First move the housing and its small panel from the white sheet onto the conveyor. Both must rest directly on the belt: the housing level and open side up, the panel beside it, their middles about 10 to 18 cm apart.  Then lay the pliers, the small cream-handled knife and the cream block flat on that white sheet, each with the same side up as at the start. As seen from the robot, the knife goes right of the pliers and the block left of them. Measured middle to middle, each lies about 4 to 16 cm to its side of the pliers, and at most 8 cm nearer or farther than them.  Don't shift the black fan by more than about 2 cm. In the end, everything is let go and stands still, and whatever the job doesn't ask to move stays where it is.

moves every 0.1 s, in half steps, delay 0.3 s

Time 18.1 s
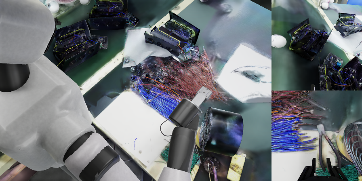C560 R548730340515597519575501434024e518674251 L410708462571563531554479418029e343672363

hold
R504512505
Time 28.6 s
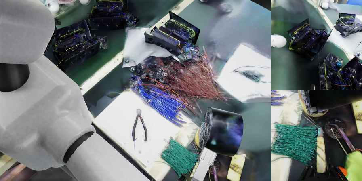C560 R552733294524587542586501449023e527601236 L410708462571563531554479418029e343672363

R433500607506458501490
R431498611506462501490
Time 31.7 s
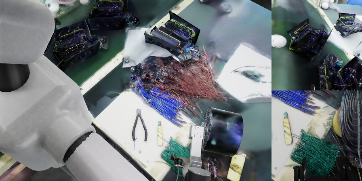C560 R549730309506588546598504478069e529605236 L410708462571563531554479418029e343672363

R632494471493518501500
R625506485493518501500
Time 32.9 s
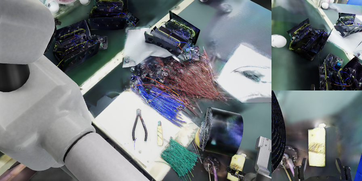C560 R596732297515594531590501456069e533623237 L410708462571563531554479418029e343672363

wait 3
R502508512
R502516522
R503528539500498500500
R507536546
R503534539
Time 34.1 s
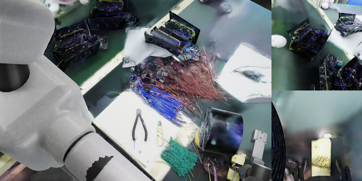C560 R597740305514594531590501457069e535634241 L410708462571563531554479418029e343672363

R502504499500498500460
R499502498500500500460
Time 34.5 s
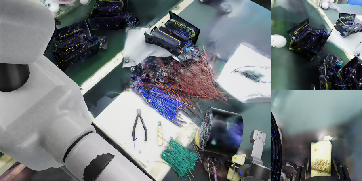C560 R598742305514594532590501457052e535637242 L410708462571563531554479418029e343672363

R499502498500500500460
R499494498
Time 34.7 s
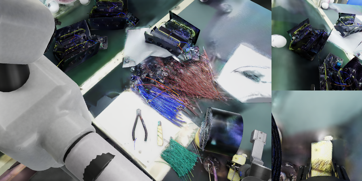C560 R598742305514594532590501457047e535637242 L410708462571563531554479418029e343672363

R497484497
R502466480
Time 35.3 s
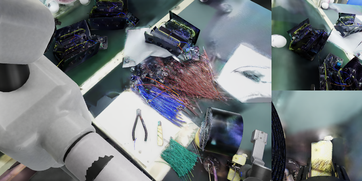C560 R597738304514594532590502457047e535633240 L410708462571563531554479418029e343672363

R501494489
hold
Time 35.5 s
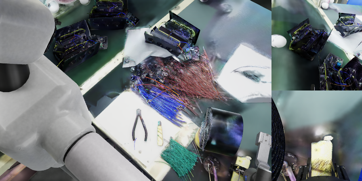C560 R598734300514594532590501457047e534628238 L410708462571563531554479418029e343672363

hold
hold
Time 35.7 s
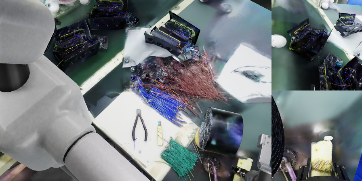C560 R598732299514594532590501457047e534626238 L410708462571563531554479418029e343672363

hold
R485496492501498502490
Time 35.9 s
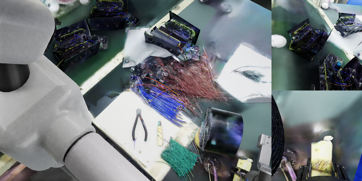C560 R598732298514594532590501457047e534626238 L410708462571563531554479418029e343672363

R472494485
R438492469501492502490
R410490460504488502490
R385496465501486504490
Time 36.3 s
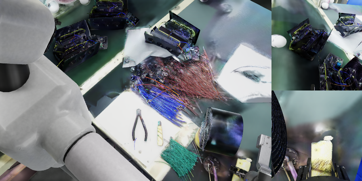C560 R596732298513593533591502458047e533623237 L410708462571563531554479418029e343672363

R377498480500486503490
R371500508500486503490
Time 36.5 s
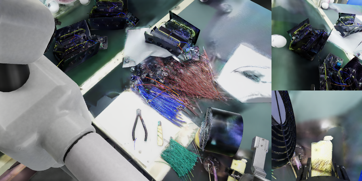C560 R589731296512592536592503461047e532617236 L410708462571563531554479418029e343672363

R374500521498486501490
R381502547498486501490
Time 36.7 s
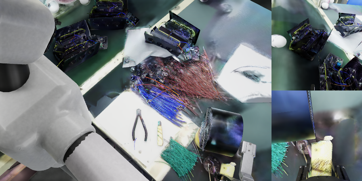C560 R578730294510592537594504465047e530608236 L410708462571563531554479418029e343672363

R387506558500486503490
R397508580500486503490
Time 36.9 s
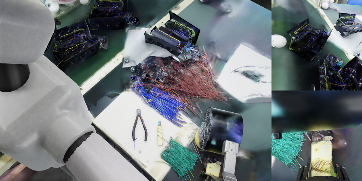C560 R566730295508592538595504470047e528603236 L410708462571563531554479418029e343672363

R406510593500488503490
R413506608501488504490
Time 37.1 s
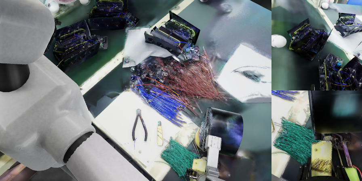C560 R554730299506593537596504474047e528602236 L410708462571563531554479418029e343672363

R419506612501488504490
R421502618503490503490
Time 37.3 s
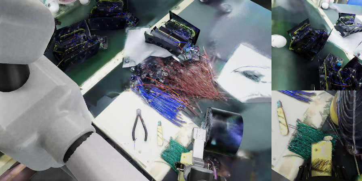C560 R545732306504593536597504478047e529605236 L410708462571563531554479418029e343672363

R418498617504492505490
R413496614504490502490
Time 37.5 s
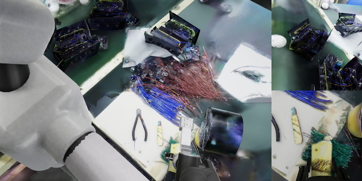C560 R537733315501594534598505481047e531614236 L410708462571563531554479418029e343672363

R410494611503490500490
R398494603503492500490
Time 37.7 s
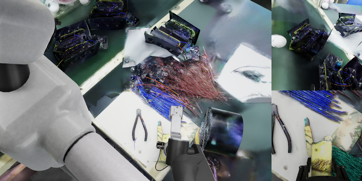C560 R529734326500594533599506484047e533625238 L410708462571563531554479418029e343672363

R394492598504492499490
R384496583504490499490
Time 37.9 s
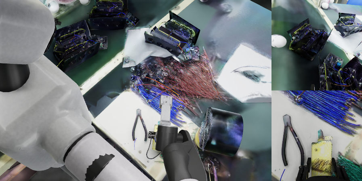C560 R521734335499594533599506487047e534639242 L410708462571563531554479418029e343672363

R381498575505490496490
R392508558503492497490
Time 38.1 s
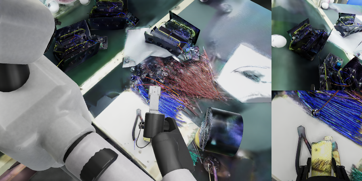C560 R512734344500595533599504489047e533652248 L410708462571563531554479418029e343672363

R406516547502494499490
R444526526e489530546
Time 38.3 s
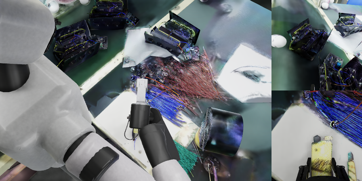C560 R502734352501594533600502491047e530664256 L410708462571563531554479418029e343672363

R465530514e505506527
R495524507
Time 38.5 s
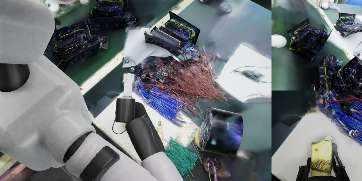C560 R492735357502594534600501494047e526673263 L410708462571563531554479418029e343672363

R500514503
R501506502502498499514
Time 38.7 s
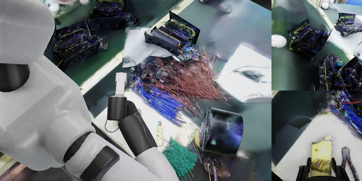C560 R486738359501594534600501494047e525676267 L410708462571563531554479418029e343672363

R501502502502498499514e515488508
R503500500500500500512e515490508
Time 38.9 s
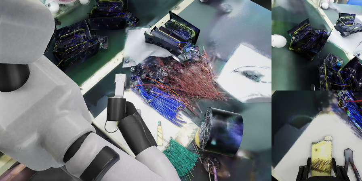C560 R486740359501594534600501495047e525675268 L410708462571563531554479418029e343672363

R504498502
R504500502
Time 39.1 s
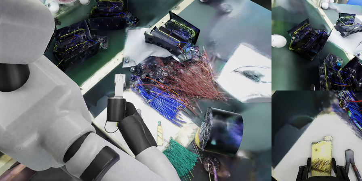C560 R486740359501594535600501495052e526675268 L410708462571563531554479418029e343672363

hold
hold
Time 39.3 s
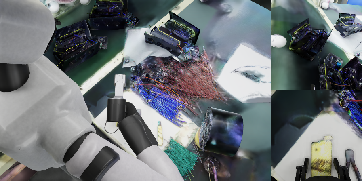C560 R486740359500594534600501495059e527674269 L410708462571563531554479418029e343672363

hold
hold
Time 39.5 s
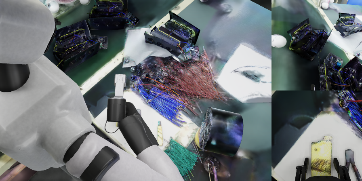C560 R486740359500594534600501495059e527674269 L410708462571563531554479418029e343672363

R501492502
R500482500
R509460505
R518446509
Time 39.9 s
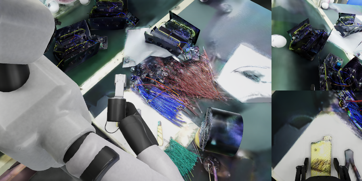C560 R486740359501594534600501495059e527674269 L410708462571563531554479418029e343672363

R539434519e538462518
R552430525e551448520
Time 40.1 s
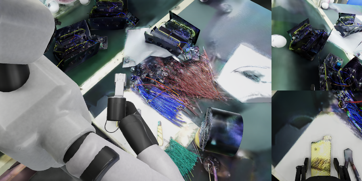C560 R486738359500594534600501495059e527674269 L410708462571563531554479418029e343672363

R556444524503500495500
R542460520
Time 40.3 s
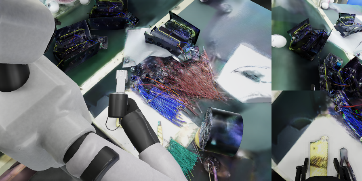C560 R488733360499594533600502495059e529672270 L410708462571563531554479418029e343672363

R520482509e520474509
R509492505e515480506
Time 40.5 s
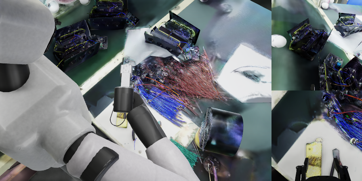C560 R493727362500594534600502495059e534667272 L410708462571563531554479418029e343672363

hold
hold
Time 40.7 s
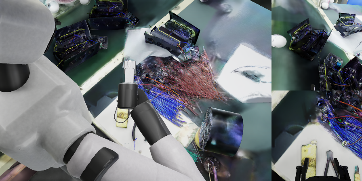C560 R496724363500594534600501496059e536665272 L410708462571563531554479418029e343672363

hold
hold
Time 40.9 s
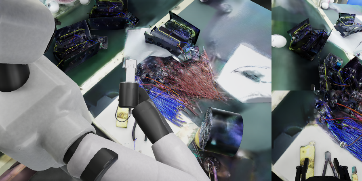C560 R497723364501594535600501496059e537663273 L410708462571563531554479418029e343672363

hold
hold
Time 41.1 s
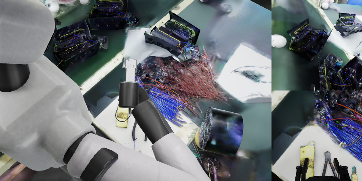C560 R497723364501594535600501496059e537663273 L410708462571563531554479418029e343672363

hold
hold
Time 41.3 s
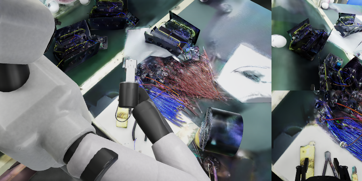C560 R497723364501594535600501496059e537663273 L410708462571563531554479418029e343672363

hold
hold
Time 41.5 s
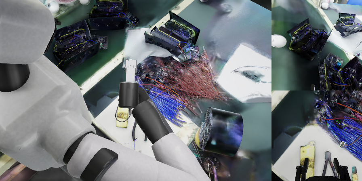C560 R496723364501594535600501496059e537663273 L410708462571563531554479418029e343672363

hold
hold
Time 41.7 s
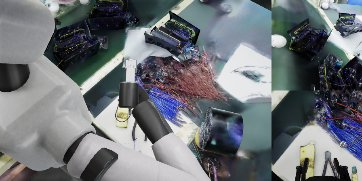C560 R496723364501594535600501496059e537663273 L410708462571563531554479418029e343672363

hold
hold
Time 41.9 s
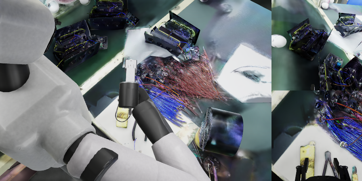C560 R496723364501594535600501496059e537663273 L410708462571563531554479418029e343672363

hold
hold
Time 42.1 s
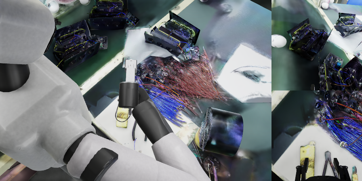C560 R496723364501594535600501496059e537663273 L410708462571563531554479418029e343672363

done
